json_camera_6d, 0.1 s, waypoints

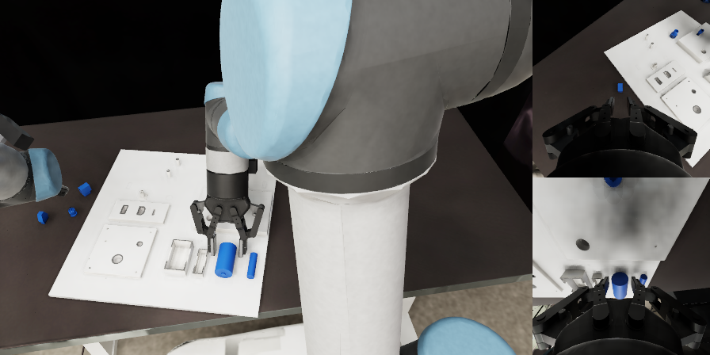R -73 131 801, -3 95 30, 100 5 -8, 44. L -430 17 863, 35 30 88, 75 47 -46, 26. Camera 708, -2 -68 -74
{"right": {"position": [-0.073, 0.131, 0.801], "rotation": [0.095, -0.298, 0.950, 0.995, 0.054, -0.083], "gripper": 0.044}, "left": {"position": [-0.430, 0.017, 0.863], "rotation": [0.558, -0.827, 0.062, 0.751, 0.472, -0.462], "gripper": 0.026}}

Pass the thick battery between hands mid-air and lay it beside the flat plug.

{"right": {"position": [-0.074, 0.131, 0.800], "rotation": [0.089, -0.297, 0.951, 0.996, 0.049, -0.078], "gripper": 0.004}, "left": {"position": [-0.430, 0.015, 0.861], "rotation": [0.562, -0.825, 0.067, 0.750, 0.473, -0.462], "gripper": 0.026}}
